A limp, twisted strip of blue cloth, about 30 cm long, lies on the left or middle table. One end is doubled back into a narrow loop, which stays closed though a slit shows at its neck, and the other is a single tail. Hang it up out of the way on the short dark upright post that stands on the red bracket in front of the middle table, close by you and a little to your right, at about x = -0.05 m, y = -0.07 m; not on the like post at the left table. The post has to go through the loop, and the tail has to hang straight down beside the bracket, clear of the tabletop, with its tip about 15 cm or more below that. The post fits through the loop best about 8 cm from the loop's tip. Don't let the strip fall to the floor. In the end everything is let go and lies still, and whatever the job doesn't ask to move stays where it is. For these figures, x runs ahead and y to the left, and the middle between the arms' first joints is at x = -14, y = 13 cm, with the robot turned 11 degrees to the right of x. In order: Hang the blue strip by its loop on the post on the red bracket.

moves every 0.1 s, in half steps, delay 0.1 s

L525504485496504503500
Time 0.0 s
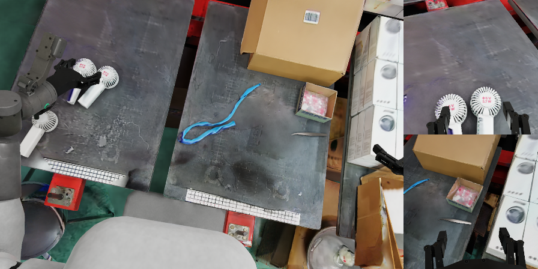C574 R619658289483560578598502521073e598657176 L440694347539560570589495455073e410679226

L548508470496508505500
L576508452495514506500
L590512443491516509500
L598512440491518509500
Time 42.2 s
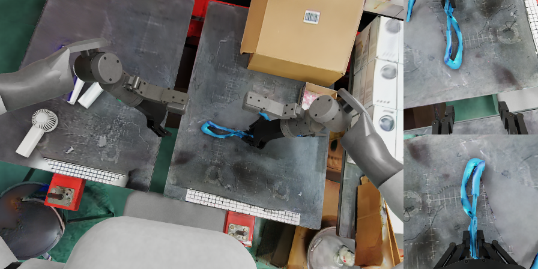C574 R546707304446584500525517595010e616623237 L498697310556581483472500404061e395615284

R475442528481490511492e469500554
R476444526481492511492
R482454523483492507492
R487466518488494506492
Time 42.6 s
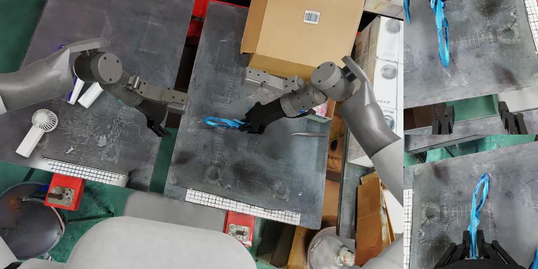C574 R541695308440578482515534593010e611623248 L498697310556581483472500404061e395615284

R493482510495498502492
R497494505e497486507
Re498488504
R503500504
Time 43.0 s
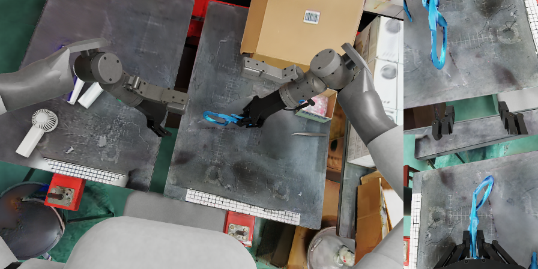C574 R540693309439577479514536592010e608621252 L498697310556581483472500404061e395615284

hold
hold
hold
hold
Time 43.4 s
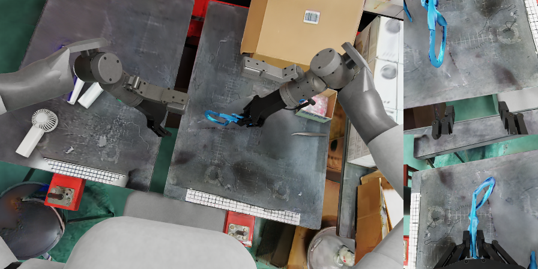C574 R540693310439577479514536592010e608621252 L498697310556581483472500404061e395615284

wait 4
R498514490496496503492
R495530482491490505492
R495546469489488504492
R495550464490490502492
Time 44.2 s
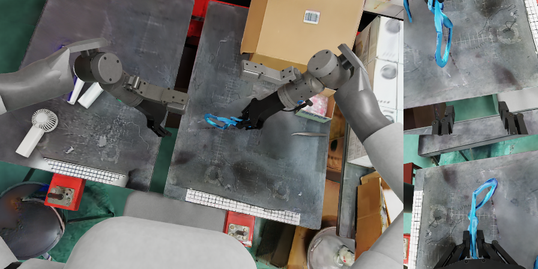C574 R539697307439574473508540591010e607622253 L498697310556581483472500404061e395615284

R498548454493496501492e502500496
R497544452e512494488
R503540448
R499536446
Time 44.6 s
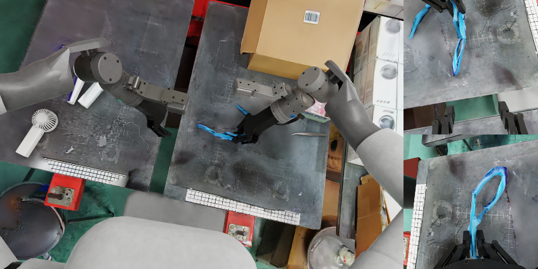C574 R538706298439573470506542591010e608624252 L498697310556581483472500404061e395615284

R497534443
R497532443
R498526450
R497522456
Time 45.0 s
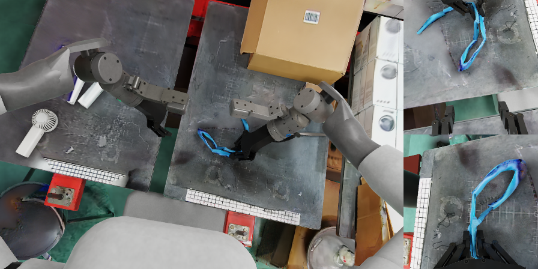C574 R538711289439573470506542591010e611625247 L498697310556581483472500404061e395615284

R499512475e505494494
R501506489e501492503
hold
hold
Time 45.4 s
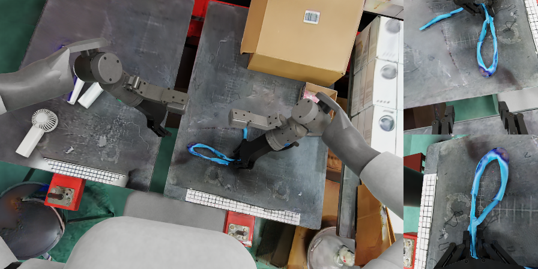C574 R537713285439573470506543590010e612624245 L498697310556581483472500404061e395615284

hold
hold
hold
hold
